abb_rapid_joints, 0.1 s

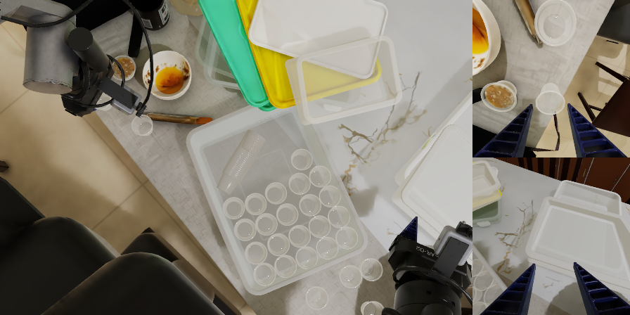R joints -6 -42 -4 -136 -37 73 -80, 430 -252 176, 76 21 -61, 33 -94 9, 55. L joints -63 105 -92 -130 75 50 117, 208 381 60, 0 0 -100, -97 -26 0, 51. Camera 204 -4 965, 11 10 -99, 68 -74 0
T_ROB_R: MoveAbsJ [-6.4,-41.9,-3.5,-136.1,-36.7,73.5,-80.5], vmax, fine, tool0;
T_ROB_R: g_MoveTo 55.4;
T_ROB_L: MoveAbsJ [-62.9,105.1,-91.8,-129.5,74.7,49.9,117.3], vmax, fine, tool0;
T_ROB_L: g_MoveTo 50.5;

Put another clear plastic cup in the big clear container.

T_ROB_R: g_MoveTo 55.5;
T_ROB_L: MoveAbsJ [-61.6,102.8,-92.9,-128.0,72.0,48.5,115.4], vmax, fine, tool0;
T_ROB_L: g_MoveTo 49.6;
